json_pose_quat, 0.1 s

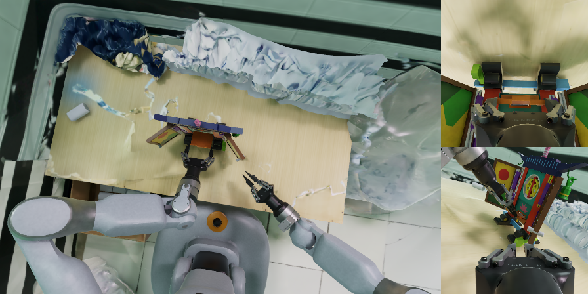R 433 -84 92, 57 77 -28, 81 -49 33, 16. L 523 112 84, 78 -2 -63, 2 100 0, 84. Camera 473 15 987, 6 2 -100, 15 -99 -1
{"right": {"position": [0.433, -0.084, 0.092], "rotation": [0.172, -0.642, -0.476, -0.575], "gripper": 0.016}, "left": {"position": [0.523, 0.112, 0.084], "rotation": [0.430, 0.006, 0.903, -0.006], "gripper": 0.084}}

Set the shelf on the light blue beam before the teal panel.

{"left": {"position": [0.521, 0.112, 0.081], "rotation": [0.444, 0.005, 0.896, -0.006], "gripper": 0.043}}
